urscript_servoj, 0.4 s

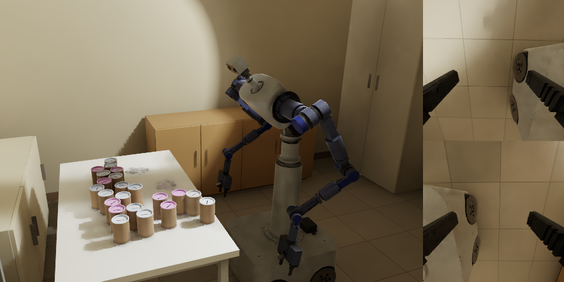R joints -94 78 100 -103 21 47 -9, 231 -419 -315, 16 1 -99, 0 -100 -1, 82. L joints 73 88 -79 -82 8 45 -17, 224 441 -320, 15 1 -99, 1 -100 -1, 82. Base. Camera 1123 1790 949, -32 -88 -34, -94 34 0
servoj([-1.6369, 1.3554, 1.7370, -1.8056, 0.3636, 0.8200, -0.1525]) # right
rq_move(1) # right
servoj([1.2770, 1.5425, -1.3763, -1.4297, 0.1481, 0.7848, -0.2880]) # left
rq_move(0) # left
set_base([0.000, 0.000, 0.0000])

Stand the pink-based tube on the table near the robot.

set_base([0.016, -0.011, -0.0006])
